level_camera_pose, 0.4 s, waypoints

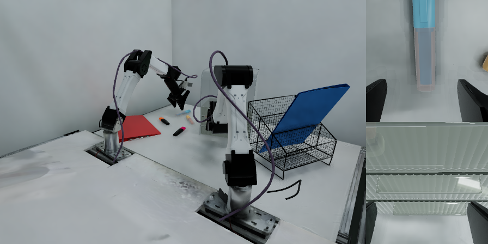R 189 449 1067, 33 25 91, 94 3 -34, 81. L -24 456 1421, 42 83 37, 67 0 -74, 62. Camera 516, 0 37 93, 100 0 0
R547612517533525591594503466081 L494614605542583537567500426062

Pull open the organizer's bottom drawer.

R549615516535528590593500464082 L494614605542583538567500426062
